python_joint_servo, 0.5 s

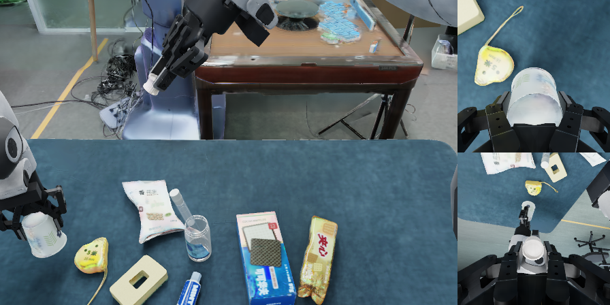R joints 40 3 -23 -99 44 100 38, 506 84 461, -19 64 -74, -96 -28 0, 27. L joints 11 8 5 -135 -1 136 129, 453 388 120, -14 -3 -99, -39 92 2, 60. Camera 9 -23 747, 73 0 -68, 0 -100 -1
right.servo_j([0.701, 0.060, -0.403, -1.730, 0.767, 1.741, 0.660])
right.gripper.move(0.027)
left.servo_j([0.198, 0.145, 0.090, -2.363, -0.011, 2.371, 2.258])
left.gripper.move(0.060)

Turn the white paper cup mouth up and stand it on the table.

right.servo_j([0.699, 0.109, -0.416, -1.695, 0.797, 1.892, 0.812])
right.gripper.move(0.000)
left.servo_j([0.161, 0.287, 0.076, -2.032, -0.031, 1.821, 2.079])
